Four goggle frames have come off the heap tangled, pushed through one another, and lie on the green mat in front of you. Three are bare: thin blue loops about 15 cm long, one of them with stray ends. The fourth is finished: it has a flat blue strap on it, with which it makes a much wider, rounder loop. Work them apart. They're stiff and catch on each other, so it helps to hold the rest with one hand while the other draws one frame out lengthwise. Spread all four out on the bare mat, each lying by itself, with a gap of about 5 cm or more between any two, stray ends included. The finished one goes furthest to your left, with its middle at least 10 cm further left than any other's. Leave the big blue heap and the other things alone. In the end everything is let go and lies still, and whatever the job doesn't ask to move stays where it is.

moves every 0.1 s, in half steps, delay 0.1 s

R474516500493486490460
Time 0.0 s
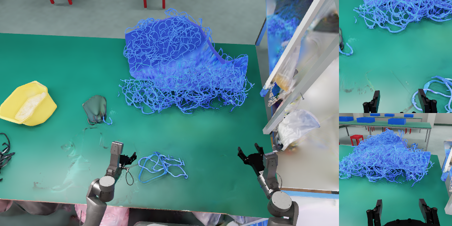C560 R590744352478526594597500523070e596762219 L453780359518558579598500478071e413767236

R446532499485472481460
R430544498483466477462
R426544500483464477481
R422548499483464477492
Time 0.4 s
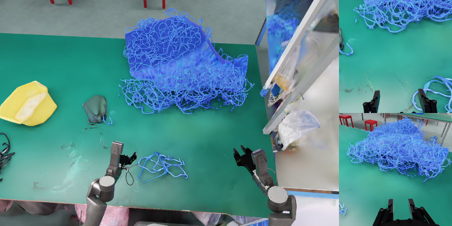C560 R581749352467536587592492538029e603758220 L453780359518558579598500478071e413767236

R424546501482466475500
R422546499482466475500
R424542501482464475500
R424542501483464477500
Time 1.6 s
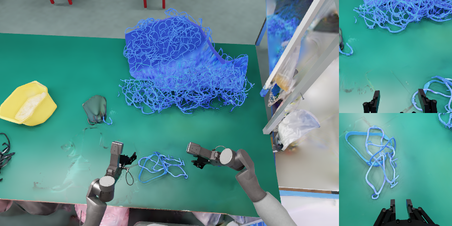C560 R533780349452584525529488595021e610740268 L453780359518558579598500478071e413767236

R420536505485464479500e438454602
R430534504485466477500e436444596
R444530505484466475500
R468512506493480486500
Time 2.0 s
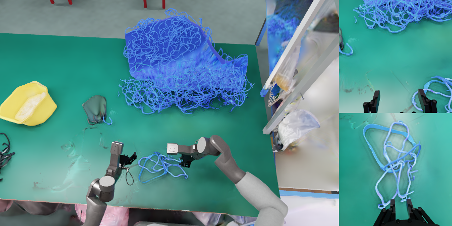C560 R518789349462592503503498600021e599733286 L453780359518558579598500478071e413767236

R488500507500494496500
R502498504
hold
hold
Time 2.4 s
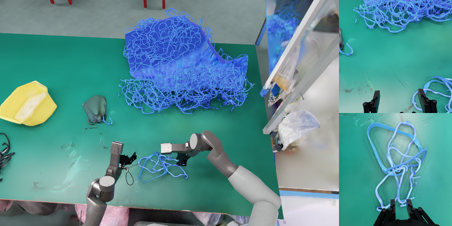C560 R515790349466594499498500600021e593731291 L453780359518558579598500478071e413767236

hold
R492518500
R484534499500496498500
R480546493
R482546493498496500500e489494509
R484548493498496500500e491490509
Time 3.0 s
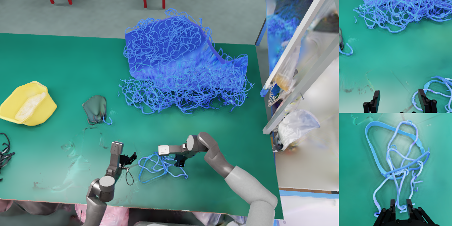C560 R512796349466594499496500600021e590732292 L453780359518558579598500478071e413767236

R490544501502496498500
R488532499
R492524494
R496516496498500500491e494492506
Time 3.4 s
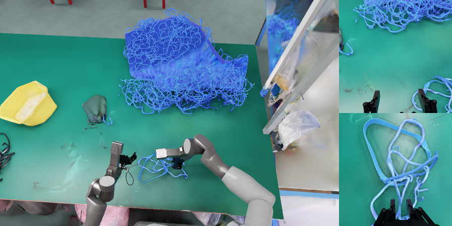C560 R510803349466594499493499600021e589732293 L453780359518558579598500478071e413767236

R496512498498500500491e496486508
R500504504500498498483
R500500502500498500487
hold
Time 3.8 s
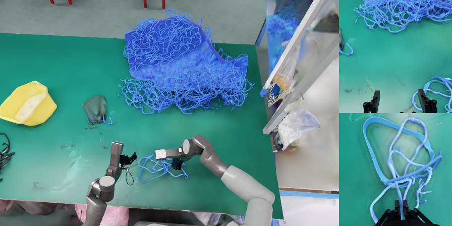C560 R509805349466594497493500600005e588730294 L453780359518558579598500478071e413767236

hold
hold
hold
R496492504495508490497
R493484510491514479497
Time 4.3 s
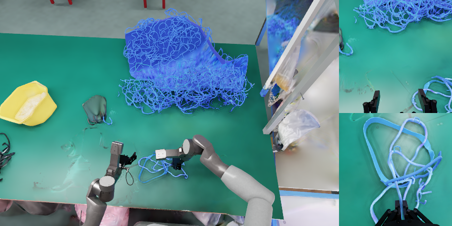C560 R510805349467594497494501600004e586730295 L453780359518558579598500478071e413767236

R485478521491514477497
R486478527489514479497
R490482535487514481497e418446537
R495482542487512481497e406442532
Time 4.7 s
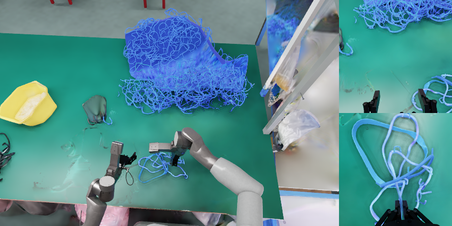C560 R507802352481598490505511599004e575724300 L453780359518558579598500478071e413767236

R515484551495508484497
R521488549499506490497
R536492540502502492497
R542490538504500494497
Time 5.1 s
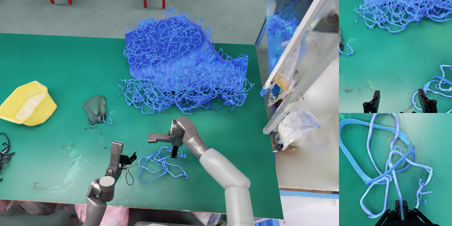C560 R510800360489598486511515598004e562717304 L453780359518558579598500478071e413767236

R544480537504498496497e490470507
R544470539e486466507
R551458543
R546456537502504500497
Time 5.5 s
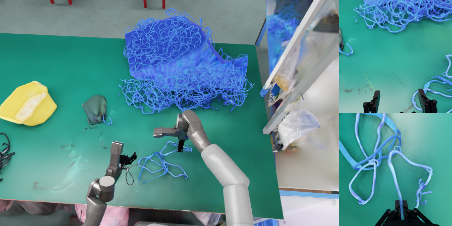C560 R519795367491599487510514598004e560712305 L453780359518558579598500478071e413767236

R529472522
R517488511
hold
hold
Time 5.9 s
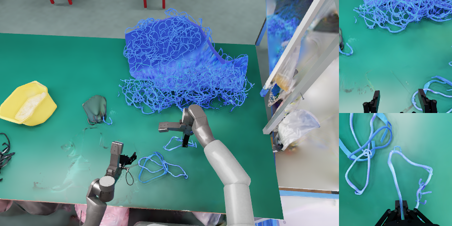C560 R523791370491599488512513598004e560708306 L453780359518558579598500478071e413767236

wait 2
R496508502504518498497
R490518505510536495497
R484520499512540497497
R480520495510540497497
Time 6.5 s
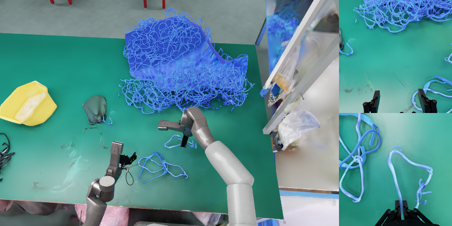C560 R523793372492600495529507595004e563708305 L453780359518558579598500478071e413767236

R482522495510540497497
R480524495510540499497
R482528493510540499497
R483528491510540499497e504506498
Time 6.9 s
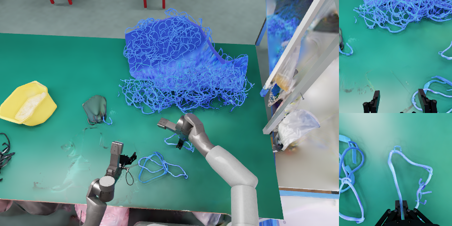C560 R521797373496600507557497582004e568712305 L453780359518558579598500478071e413767236

R485530491508540500497
R502528500514546493497e494486502
R504528502509536491497
R502532494504522494497
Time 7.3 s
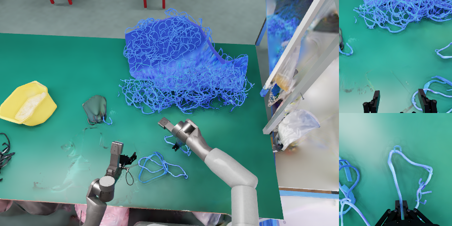C560 R518801373498599514574492567004e568713304 L453780359518558579598500478071e413767236

R497532490500506498497e486492503
R496524496e486480505
R508508506502500496517
R502504504500500500517
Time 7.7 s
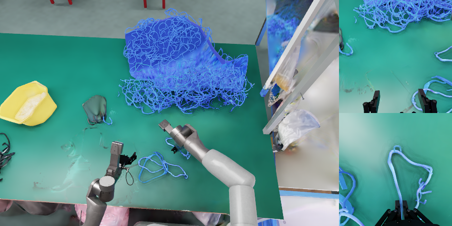C560 R518806372500599515578491562006e566713305 L453780359518558579598500478071e413767236

R496502500500500500514
hold
hold
hold
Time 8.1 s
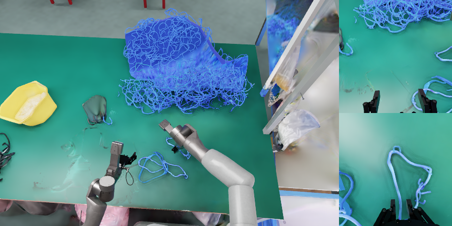C560 R519807372501599515578490562021e566713305 L453780359518558579598500478071e413767236

hold
R495478488
R495456476
R489448453504494508500
R486456431507488516500e591460486
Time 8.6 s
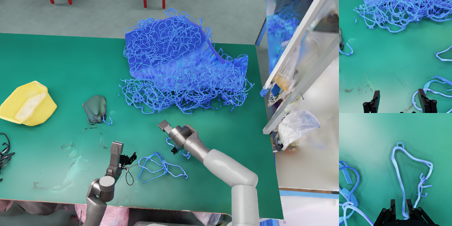C560 R517802368500599515578491562021e570711304 L453780359518558579598500478071e413767236

R483476413507486518500e589462481
R491488414509486513500
R486500407507486514500
R486504405507488516500
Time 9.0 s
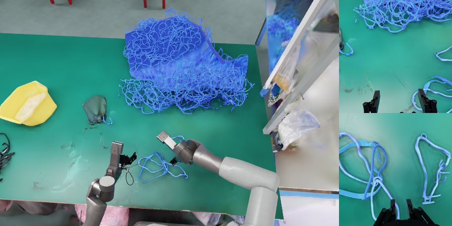C560 R513797352487597520573496568021e586707301 L453780359518558579598500478071e413767236

R487504415505486516500
R489502425505486516500
R495500458503494510500
R501504482
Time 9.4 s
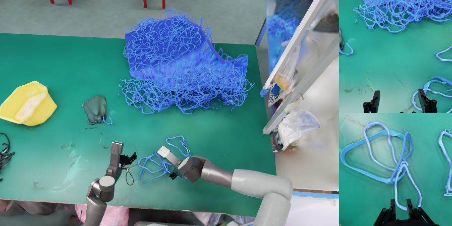C560 R510797337475594523567500574021e597708296 L453780359518558579598500478071e413767236

hold
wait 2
R496520502
R492538506500498498500
R488550505
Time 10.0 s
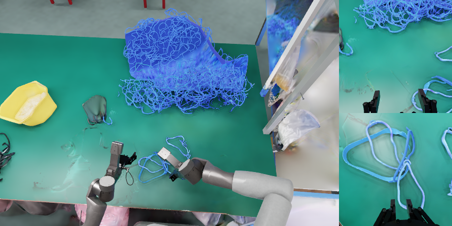C560 R510799337474594523567500574021e597709295 L453780359518558579598500478071e413767236

R488548507
R492536504
R494526502
R496514500500500500491
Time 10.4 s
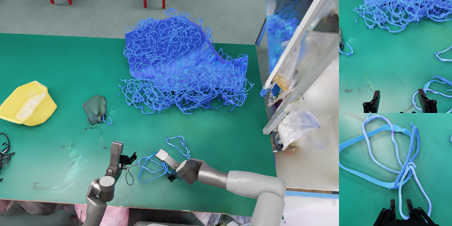C560 R508807338474594523566500575021e593713297 L453780359518558579598500478071e413767236

R498508498500500500491
R500502500500500498483
R500502500500500498488
Re502508498
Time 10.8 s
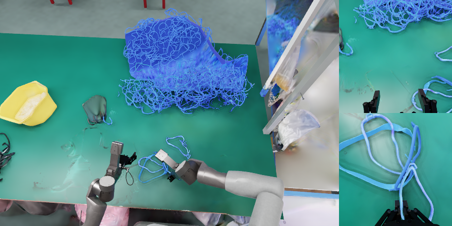C560 R507808338475594523567500575005e593714297 L453780359518558579598500478071e413767236

hold
hold
hold
R504492502502502502497
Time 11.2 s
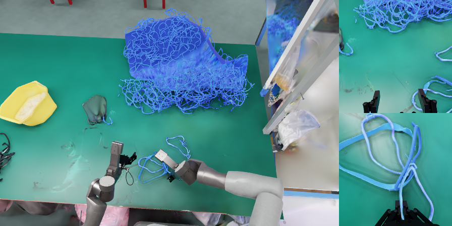C560 R507808338475594523566500575004e593715297 L453780359518558579598500478071e413767236

R508486502502504504497
R512480501
R516476501
R522470499
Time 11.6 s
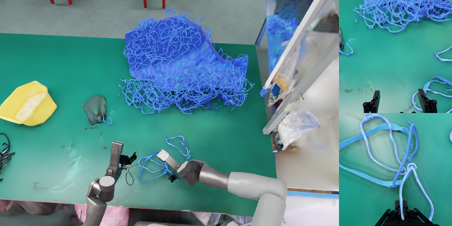C560 R509806338474594523568501574004e596714295 L453780359518558579598500478071e413767236

R526468496
R534458494
R539452490
R543446487
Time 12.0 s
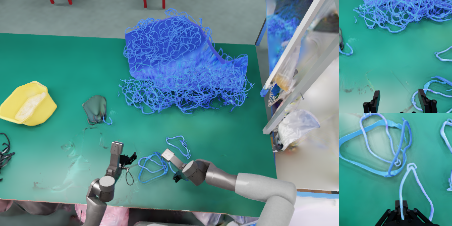C560 R514801336474594523568501574004e600711293 L453780359518558579598500478071e413767236

R543446485
R526464494
R508484502
R500496502
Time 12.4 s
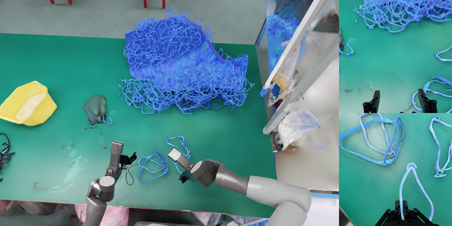C560 R522792334474594524568500573004e608706288 L453780359518558579598500478071e413767236

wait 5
R517518483497500484497
R534538466494500468497
R543560445494498464497
R550572437494498464497
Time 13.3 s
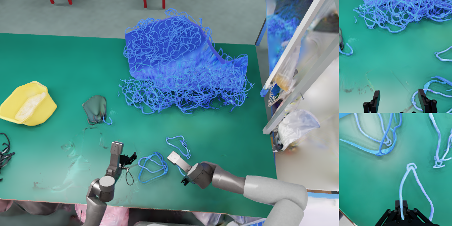C560 R527797330488597523568492573004e606706290 L453780359518558579598500478071e413767236

R539576446493498478497
R520570463496498494497
R511548481
R507532486e494506504
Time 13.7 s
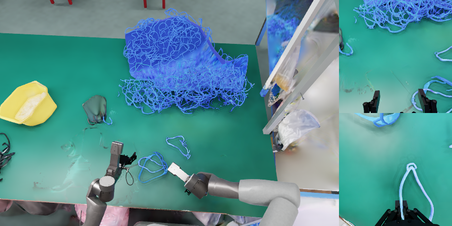C560 R533809322499598520566485574004e603710291 L453780359518558579598500478071e413767236

R502516496500500498517e492498506
R502508498500500498517
R500504500500500500514
hold
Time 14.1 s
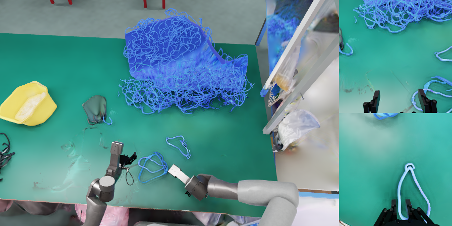C560 R534812322500598520566485574019e602711292 L453780359518558579598500478071e413767236

hold
R500504498
R500504498
R500502496
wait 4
R488478501 L481498491
R478456501 L463496484
R443442521500496504500 L440494476
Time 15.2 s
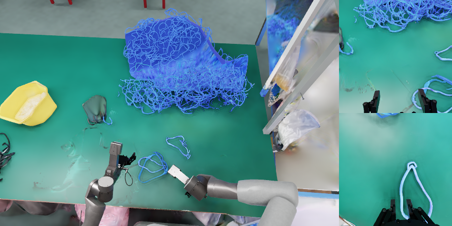C560 R533810320500598519566486574021e601710293 L451780358519558579597499478071e411766235

R418444535500492506500 L432494470e441456453
R403454546500492508500 L426496468e437448450
R401466546498492508500 L426496468
R401474548498492508500 L432496470
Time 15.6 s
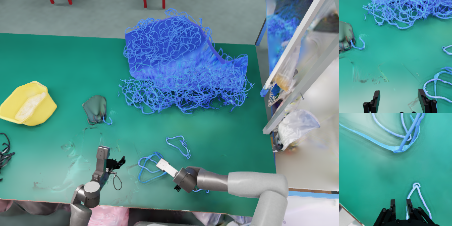C560 R517802326495598517563490577021e592707298 L439779353519558579597499478071e401758226

R399480548498494506500 L438496472
R399488548498494506500e411490527 L449498477
R398492544498492508500e409492522 L457498481
R405498550500492506500 L475498489e485478483
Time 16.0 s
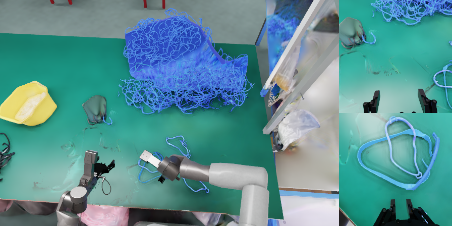C560 R497799334489598514560495580021e575707304 L428778348519558579597499478071e396751218

R405506548498494506500 L490500495e488486495
R420518535496494506500
R442526528496494506500
R473520516
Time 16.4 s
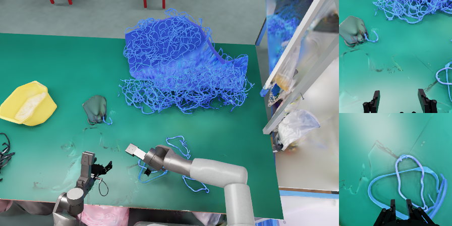C560 R480801342484598512555499583021e560709306 L426778347518559579598499478071e395749216

R494508506
Re498490500
hold
R500496504
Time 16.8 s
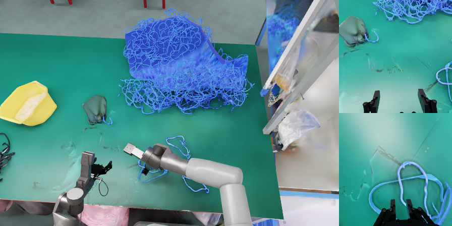C560 R477803343483598511555500584021e556710305 L426778347518558579598500478071e395749216

R500496502
hold
hold
hold
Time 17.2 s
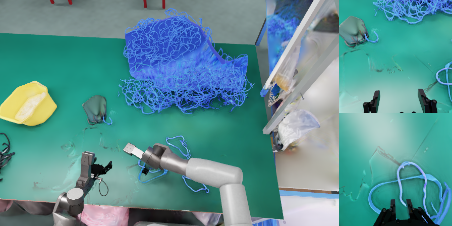C560 R477803344483598511555500584021e556710305 L426778347518558579598500478071e395749216

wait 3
R496518506
R493534512
R492546508500500502500
R492546504
R496536500
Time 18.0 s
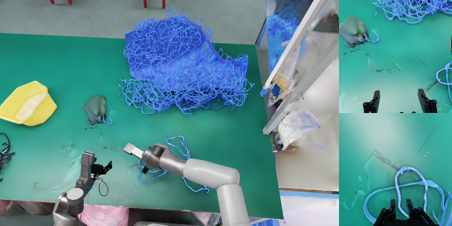C560 R476808346482598512555500584021e553712305 L426778347518558579598500478071e395749216

R494526498
R496516498500500500491
R498512498500500500491
R498506498500500498483
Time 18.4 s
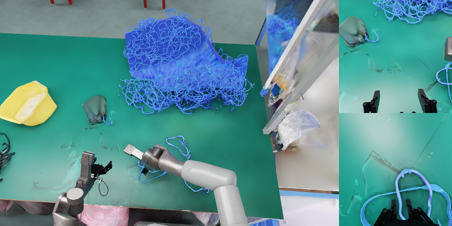C560 R475813346482598512555500584016e551715304 L426778347518558579598500478071e395749216

R498504498500500498488
R498504498
R500504498
hold
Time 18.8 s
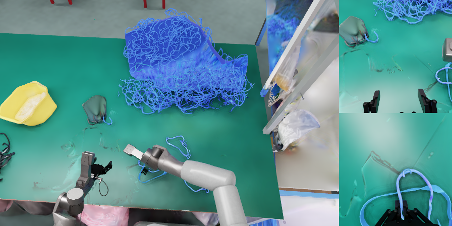C560 R475813346483598512555500584004e551715304 L426778347518558579598500478071e395749216

hold
R496496494498502502497
R492488492498502504497
R487482489498502506497
R487478489500504504497
R485472485
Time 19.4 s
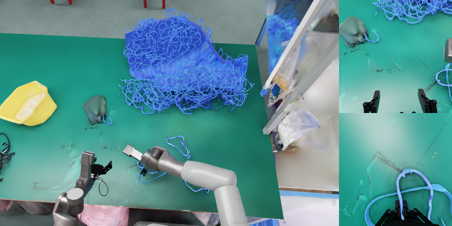C560 R474811344481598511556502583004e552715304 L426778347518558579598500478071e395749216

R483468479498502502497
R490456471
R500448466502502504497
R518446469
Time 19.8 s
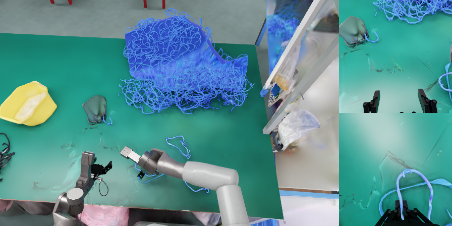C560 R472805338480597511558503582004e555713305 L426778347518558579598500478071e395749216

R534446474
R525464490
R508482502
R500494504
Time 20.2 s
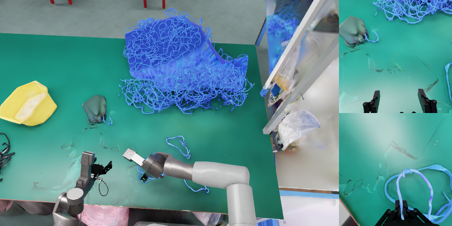C560 R476798334479597511558503582004e563710305 L426778347518558579598500478071e395749216

R498494504
R498494504
R498494504
R500496504
hold
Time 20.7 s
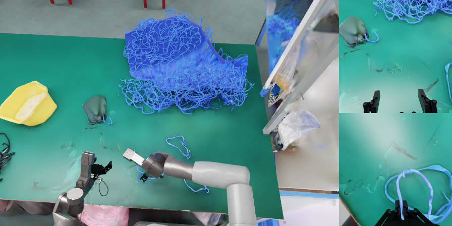C560 R476798334479597512558503582004e564709305 L426778347518558579598500478071e395749216

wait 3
R526488502498500498497
R553478507
R589478515498500498497
R613486517
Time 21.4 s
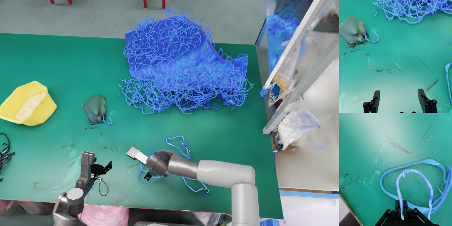C560 R483795335479597510557504582004e570707305 L426778347518558579598500478071e395749216

R633496520498502496497e597464478
R641502517e594462470
R644506521498502496497
R643510519
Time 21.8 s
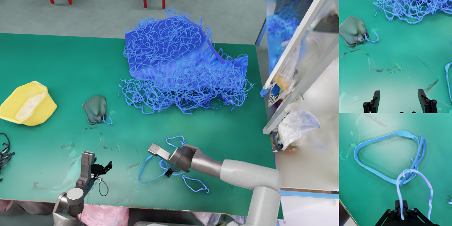C560 R508794338480598509557504582004e588701300 L426778347518558579598500478071e395749216

R643516515498502496497
R641520515496502496497
R639526516
R641530517
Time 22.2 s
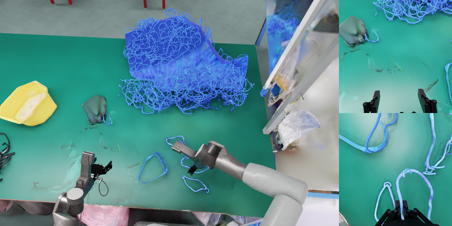C560 R535797341481598506557505582004e603698292 L426778347518558579598500478071e395749216

R629540514498504496497
R619548513496504496497
R587552509
R564554504
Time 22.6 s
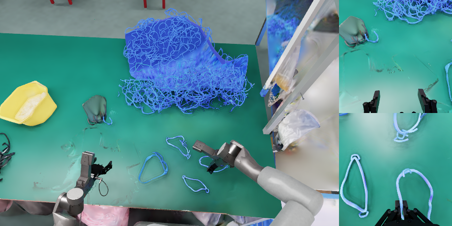C560 R559804345482598506557506582004e610697286 L426778347518558579598500478071e395749216

R530542496
R516530493
R504516496500500498517e502518498
R502512496500500498517e502516498
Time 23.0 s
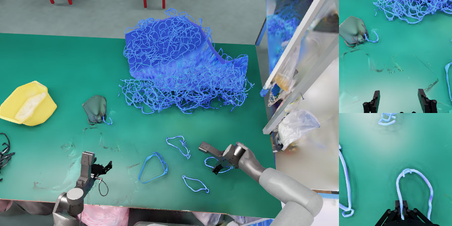C560 R564811345483598506558505581006e611700285 L426778347518558579598500478071e395749216

R500506496498500500514
R502506498
R502504500
R500504496
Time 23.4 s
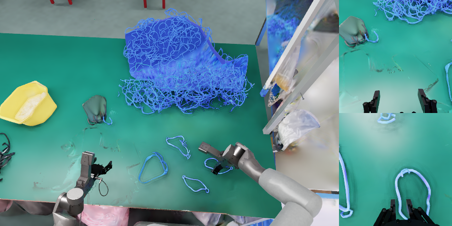C560 R565811346483598505558506581021e611701285 L426778347518558579598500478071e395749216

R500504496
R502504496
R502504498
hold
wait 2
